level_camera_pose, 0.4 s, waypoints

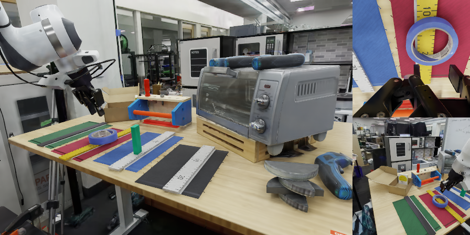R -292 186 771, 20 94 27, -80 0 60, 41. Camera 305, -1 28 96, 100 5 0
R427547443520594527420500560041

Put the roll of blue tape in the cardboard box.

R420559454529590532426500567042
